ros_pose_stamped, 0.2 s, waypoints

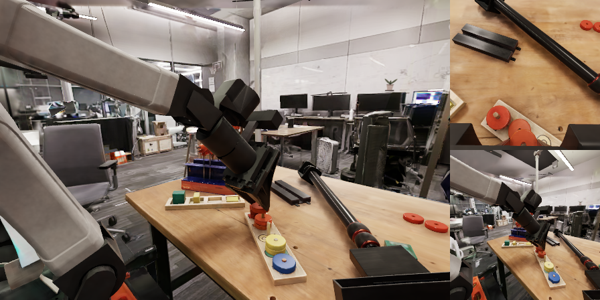R 309 -31 73, 71 -6 -70, -3 -100 6, 32. Camera -11 -314 276, 63 75 -21, 76 -64 -3
pose: {position: {x: 0.3086, y: -0.0311, z: 0.0730}, orientation: {x: 0.922, y: 0.000, z: 0.387, w: 0.034}}
gripper: {position: 0.0322}

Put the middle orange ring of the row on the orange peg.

pose: {position: {x: 0.3139, y: -0.0316, z: 0.0791}, orientation: {x: 0.916, y: -0.002, z: 0.399, w: 0.035}}
gripper: {position: 0.0000}
